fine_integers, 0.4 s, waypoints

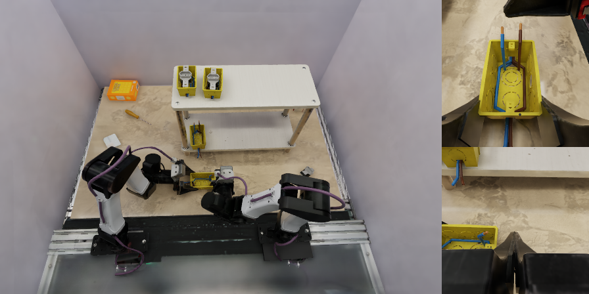R 220 -81 82, 97 -1 -23, -1 -100 2, 0. L 224 27 31, -1 -98 -19, -100 1 2, 60. Camera -166 -26 983, 50 -6 -87, -7 -100 3
21960,-8140,8155,24501,120,19373,0,22362,2731,3085,13450,-13379,10924,5971

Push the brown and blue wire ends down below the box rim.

22237,-7208,7586,24359,-218,19244,0,22352,2819,3109,13432,-13415,10976,1876
